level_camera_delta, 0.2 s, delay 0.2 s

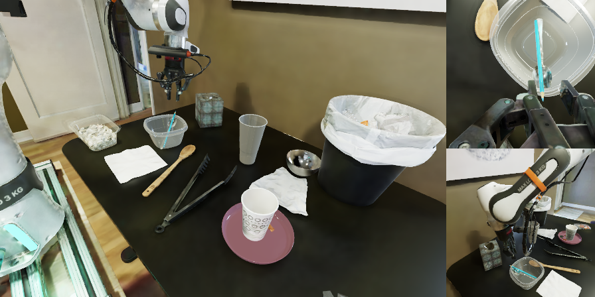R -178 326 853, -5 96 -26, -98 0 20, 34. Camera 501, 4 55 84, 100 -6 0

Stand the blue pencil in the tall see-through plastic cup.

R493560492501500500484
